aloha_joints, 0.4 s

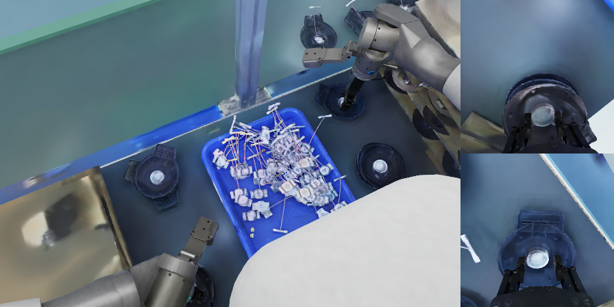R joints 46 49 -63 -64 0 49 61, 440 -389 23, 0 0 -100, 77 -64 1, 40. L joints -66 50 116 -129 -118 40 61, 170 155 47, 1 -1 -100, -71 -70 0, 31. Camera 113 81 895, 33 -14 -93, -40 -92 0
[-1.152, 0.876, 2.024, -2.253, -2.058, 0.697, 1.065, 0.43, 0.795, 0.853, -1.092, -1.123, -0.004, 0.852, 1.070, 0.56]

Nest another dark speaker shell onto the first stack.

[-1.142, 0.863, 2.027, -2.236, -2.057, 0.690, 1.064, 0.64, 0.789, 0.841, -1.090, -1.116, -0.002, 0.854, 1.058, 0.20]
